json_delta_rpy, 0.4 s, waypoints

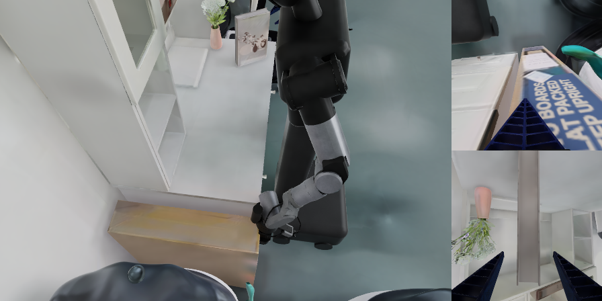R 116 -555 212, 78 46 -42, -50 87 0, 75. L 66 383 -215, 1 0 -100, 7 100 0, 0. Camera 105 837 1069, 12 -56 -82, -99 -15 -4

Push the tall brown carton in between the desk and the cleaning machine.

{"right": {"position": {"x": 0.1, "y": -0.1, "z": 0.1}, "grip": 0.73}, "left": {"position": {"x": 4.0, "y": 5.1, "z": 6.7}, "rotation": {"roll": 0.6, "pitch": -3.0, "yaw": -1.1}}}
